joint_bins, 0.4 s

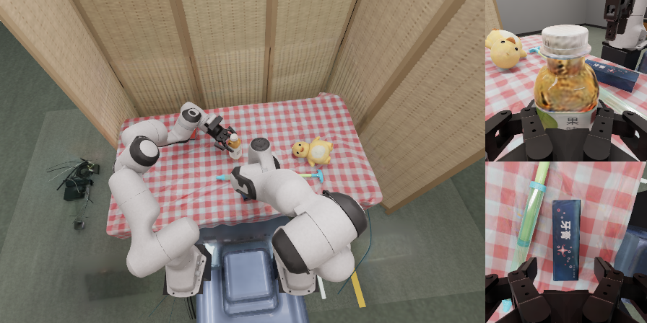R joints -7 -19 37 -162 21 144 38, 323 -87 137, 0 0 -100, -95 -33 0, 68. L joints 34 66 -49 -87 -15 100 79, 546 21 101, -54 -77 -34, -82 57 0, 53. Camera -167 -38 1245, 48 1 -88, -1 -100 -2

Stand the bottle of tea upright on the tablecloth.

128 128 128 128 128 128 128 203 128 128 129 129 128 127 128 254
